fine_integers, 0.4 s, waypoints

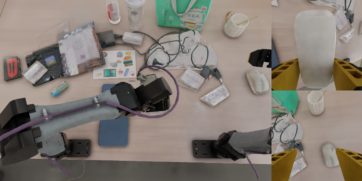R 337 -480 145, 57 10 -81, -3 -99 -14, 92. L 170 -56 110, 23 -39 -89, -1 -92 40, 65. Camera -1 5 752, 32 2 -95, 1 -100 -2
33696,-47995,14545,-28767,1083,-9012,9209,16968,-5576,11010,27098,547,3232,6456

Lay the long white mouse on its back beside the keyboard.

28766,-52803,11144,-30688,-3007,-3701,9280,15521,-2199,5947,31341,-16,4097,5192
